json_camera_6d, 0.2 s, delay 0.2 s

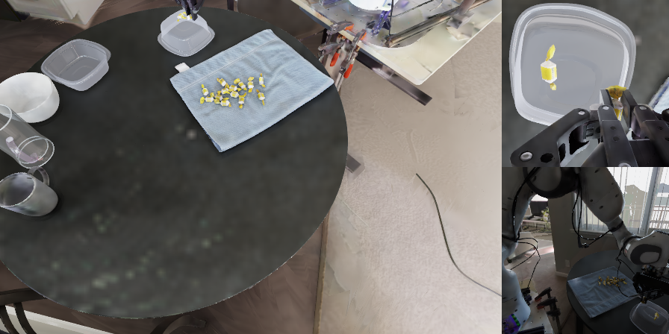R -189 -489 906, 1 44 90, 88 42 -22, 16. Camera 695, 0 -45 -89
{"arm": {"position": [-0.189, -0.489, 0.906], "rotation": [0.468, -0.797, 0.382, 0.884, 0.415, -0.216], "gripper": 0.016}}

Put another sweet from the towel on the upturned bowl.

{"arm": {"position": [-0.195, -0.518, 0.927], "rotation": [0.477, -0.784, 0.397, 0.879, 0.425, -0.216], "gripper": 0.000}}
